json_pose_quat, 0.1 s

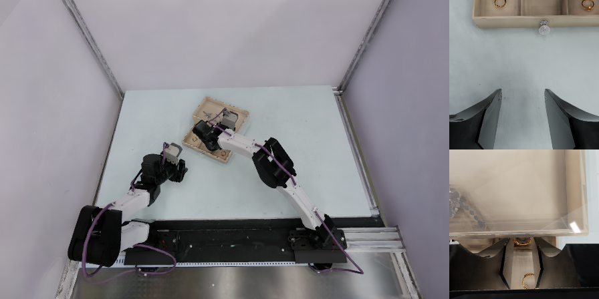R 435 14 40, 71 -37 -60, -47 -88 -2, 20. L 290 214 60, 76 -41 -50, -48 -88 0, 52. Camera -177 4 972, 51 2 -86, -1 -100 -3
{"right": {"position": [0.435, 0.014, 0.040], "rotation": [0.100, 0.867, -0.222, 0.436], "gripper": 0.020}, "left": {"position": [0.290, 0.214, 0.060], "rotation": [0.124, 0.840, -0.213, 0.484], "gripper": 0.052}}

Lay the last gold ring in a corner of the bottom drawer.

{"right": {"position": [0.437, 0.011, 0.037], "rotation": [0.105, 0.865, -0.223, 0.437], "gripper": 0.000}, "left": {"rotation": [0.124, 0.839, -0.213, 0.485]}}
